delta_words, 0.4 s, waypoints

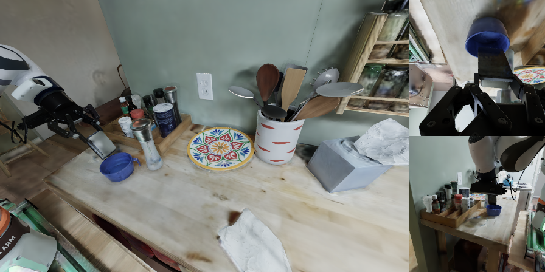R -399 291 447, 63 72 -30, 42 1 91, 53. Camera 448, -5 59 81, 100 8 0

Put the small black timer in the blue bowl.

R right 23 down 6 near 17 tipnear 3 cw 1 tipright 6 close 40
